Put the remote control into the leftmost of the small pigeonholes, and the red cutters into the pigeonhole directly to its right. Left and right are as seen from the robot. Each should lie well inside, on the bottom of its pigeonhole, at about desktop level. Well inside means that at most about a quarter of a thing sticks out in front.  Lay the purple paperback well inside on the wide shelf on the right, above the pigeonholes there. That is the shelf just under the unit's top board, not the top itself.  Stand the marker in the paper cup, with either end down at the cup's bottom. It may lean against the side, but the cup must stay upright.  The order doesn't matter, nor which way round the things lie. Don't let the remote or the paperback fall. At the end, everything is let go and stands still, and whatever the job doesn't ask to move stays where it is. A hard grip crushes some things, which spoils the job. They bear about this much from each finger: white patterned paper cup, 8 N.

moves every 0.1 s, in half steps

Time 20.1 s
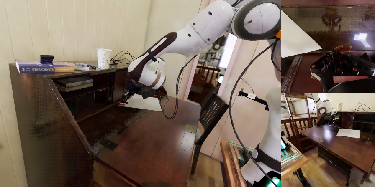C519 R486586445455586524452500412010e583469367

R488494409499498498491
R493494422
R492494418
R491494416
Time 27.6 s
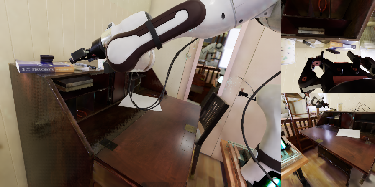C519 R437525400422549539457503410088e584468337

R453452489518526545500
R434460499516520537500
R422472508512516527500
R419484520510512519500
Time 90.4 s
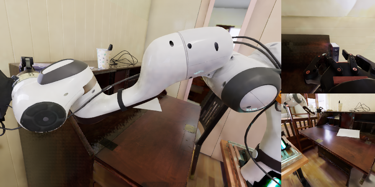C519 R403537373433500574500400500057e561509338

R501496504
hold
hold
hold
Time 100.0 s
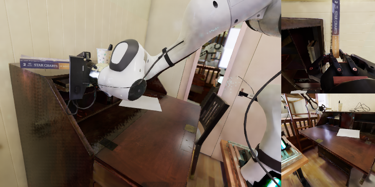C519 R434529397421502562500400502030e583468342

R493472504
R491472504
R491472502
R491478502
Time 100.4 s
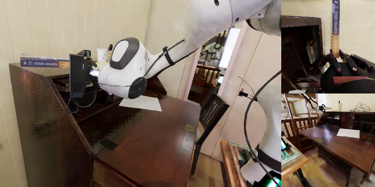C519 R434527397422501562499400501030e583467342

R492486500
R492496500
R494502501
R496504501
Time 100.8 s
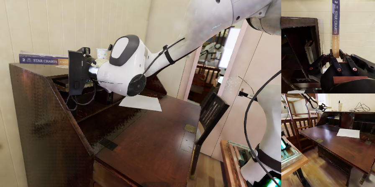C519 R434525397422501562500400501030e583467342

R496506501
R496506501
R496504501
R496504501
R496504501
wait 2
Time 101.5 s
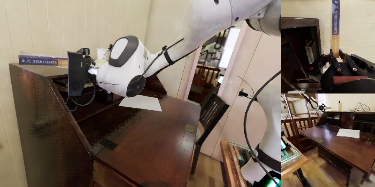C519 R433526397422501562500400500030e583468342

hold
hold
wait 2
R531498491500506500490
R558498481500510500490
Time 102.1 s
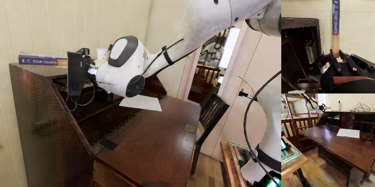C519 R434526397422501563500400501030e583468341

R563496478502510500490
R587492471502512499490
R604488469502516499490
R620486469502518499490
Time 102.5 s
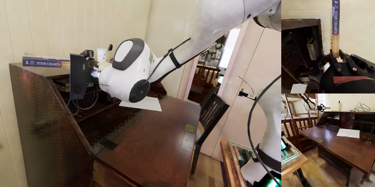C519 R441527393426500567500400501030e587464339

R604486475502514499490
R609488472502514499490
R613488473502514499490
R622488469502516499490
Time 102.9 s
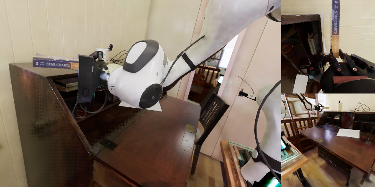C519 R452526389431500572501400501030e594459339

R603490473500512498490
R607490472500512498490
R613490475502514499490
R623490473503516497490
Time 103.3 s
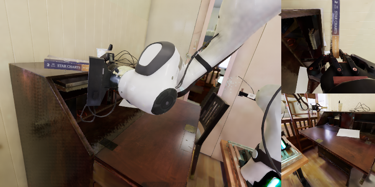C519 R463526386436501577501400502030e600455339

R602490475503512497490
R606492486503512497490
R611492499504512499490
R623496508504514499490
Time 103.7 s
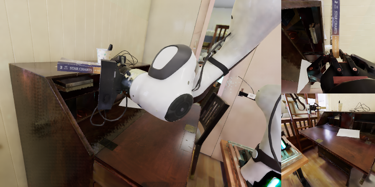C519 R475526385441501581500400501030e606452341

R602496503502510499490
R597500516502508499490
R594500530502508500490
R600504546504510501490
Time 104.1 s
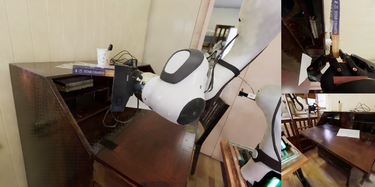C519 R484528388445502584499400501030e611450344

R584502536501508502490
R575506546501506502490
R569506555
R570510570503504505490
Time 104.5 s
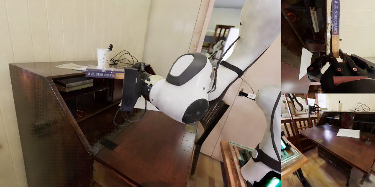C519 R494531397450503587497400501030e614448347

R557504554503502507490
R555506554503500507490
R553506554503498505490
R557510563503498505490
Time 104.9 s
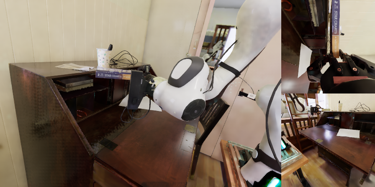C519 R500534408454502589498400501030e615448350

R548508548
R550510551501498504490
R547514552
R551518561499498504490
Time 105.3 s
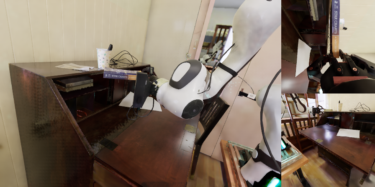C519 R506536418456500590498400499030e615448352

R542516547497496503490
R544518549497496503490
R543518551499496506490
R548522558499498506490
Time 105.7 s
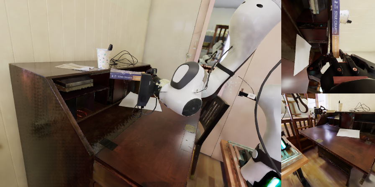C519 R511538429458500591498400500030e615448354

R539518544
R539522546
R535524551500496502490
R541528563
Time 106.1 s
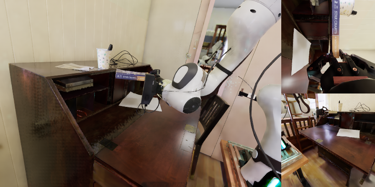C519 R517540439460501592499400500030e615448356

R532524547500498502490
R534526549
R531528550499498504490
R532530563
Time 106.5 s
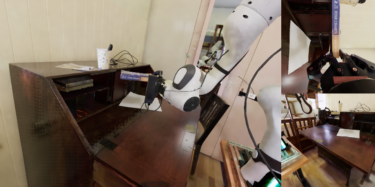C519 R523543449462501593499400500030e613449357

R525524549
R522522554500496502490
R521522558500498502490
R523524569
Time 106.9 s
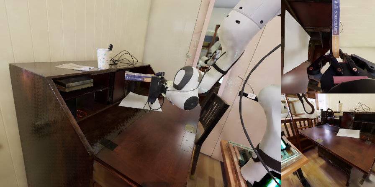C519 R528546459464501593498400500030e610450358

R516522553
R517524557499498504490
R518526562
R520528571499498504490
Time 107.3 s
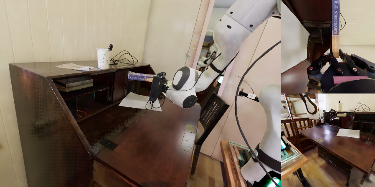C519 R532548469466500594499400500030e605452359

R516524555
R517526559
R518526564498498501490
R522528575
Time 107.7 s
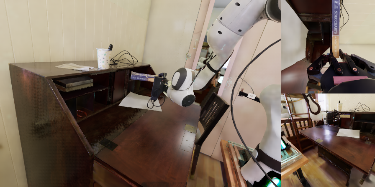C519 R535549478467500594499400500030e600455360

R517524559
R518526562500498502490
R520528564497498503490
R522532575497498503490
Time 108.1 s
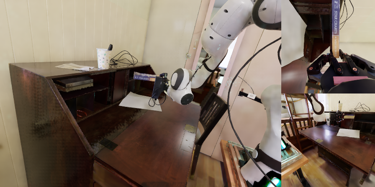C519 R540551490470500595499400499030e594459363

R517528559
R518530564498498501490
R518530564497498503490
R518530564497498503490
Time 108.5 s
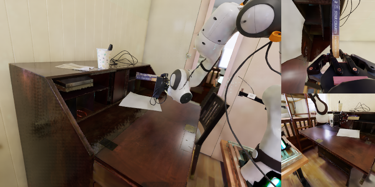C519 R544553501471499596499400499030e589464367

R517530559
R513530550495498503490
R509528541
R505524532495498503490e477528517
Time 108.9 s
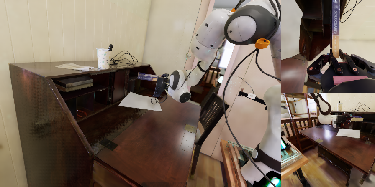C519 R547555509473499596498400499030e585468371

R502522525495496503490e481524512
R504520519495496503490
R506518518497496503490
R508516518
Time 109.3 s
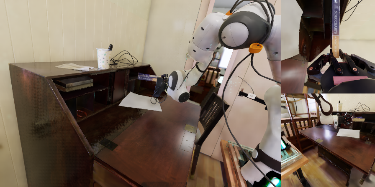C519 R547556512473499596498400499030e582471372

R510516519
R508514516495498503490
R508514510495498503490
R505512505495498503490
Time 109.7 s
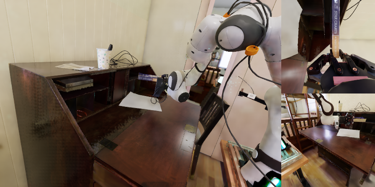C519 R548557514473499596498400498030e581473373

R504512501495496505490
R504512499495496505490
R504512499495496505490
R504512499495498503490
